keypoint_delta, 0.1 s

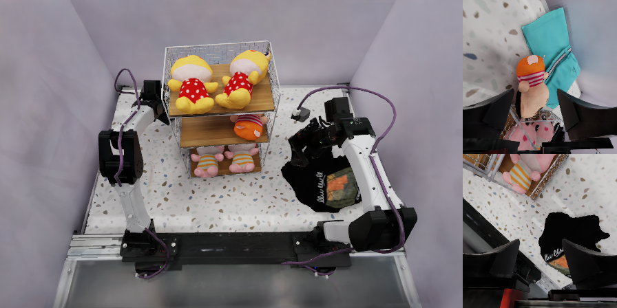R 226 765 413, -49 82 30, 70 16 69, 88. L -236 869 691, 12 72 69, 53 -63 57, 88. Camera 980, -1 88 47, 100 1 0

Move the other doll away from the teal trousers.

R500500500497500497503501503 L501511503511497498503503496
